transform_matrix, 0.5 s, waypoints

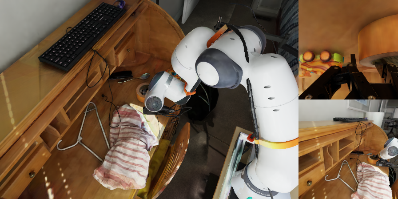R 583 -299 45, 34 -70 -63, 90 45 -2, 39. Camera 236 414 963, 29 -54 -79, -88 -47 0
matrix: -0.292 0.895 0.337 0.583 0.557 0.445 -0.701 -0.299 -0.777 -0.017 -0.629 0.045; gripper: 0.039

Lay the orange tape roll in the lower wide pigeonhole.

matrix: -0.291 0.895 0.337 0.584 0.573 0.445 -0.688 -0.302 -0.766 -0.007 -0.643 0.039
